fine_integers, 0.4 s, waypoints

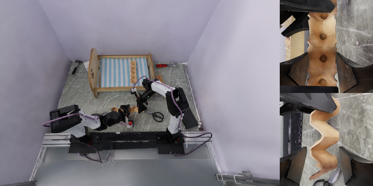R 198 -64 80, -45 67 -59, 85 12 -51, 66. L 192 6 82, 55 -77 -32, -51 -1 -86, 51. Camera -193 -20 974, 51 -5 -86, 0 -100 6
19805,-6390,8037,-16326,-14859,-1676,6561,19214,622,8177,-12343,21300,-17677,5118

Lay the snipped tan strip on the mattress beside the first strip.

21690,-6247,11382,-16290,-14833,-1728,6554,19314,439,8736,-12203,21042,-18052,4846
